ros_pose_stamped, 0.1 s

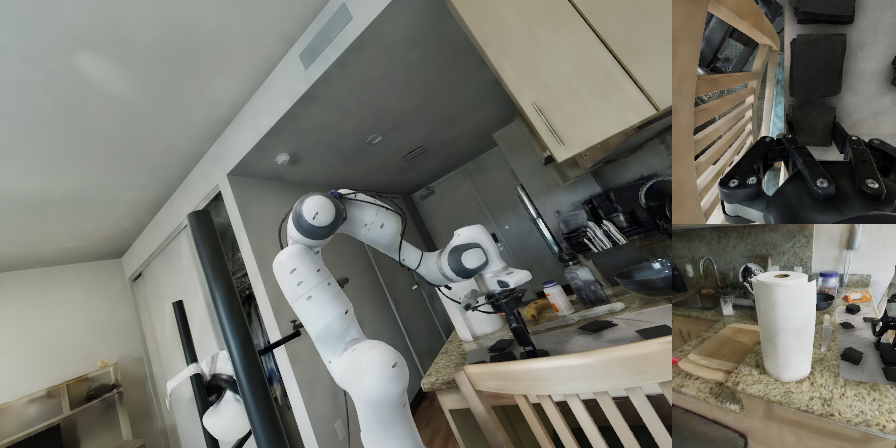R 423 -24 23, -1 1 -100, 80 60 0, 48. Camera -203 -599 346, 41 89 22, 87 -31 -38
pose: {position: {x: 0.4230, y: -0.0243, z: 0.0227}, orientation: {x: -0.448, y: -0.894, z: -0.002, w: 0.009}}
gripper: {position: 0.0484}

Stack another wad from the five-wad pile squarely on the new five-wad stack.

pose: {position: {x: 0.4273, y: -0.0267, z: 0.0206}, orientation: {x: -0.439, y: -0.899, z: 0.002, w: 0.002}}
gripper: {position: 0.0377}
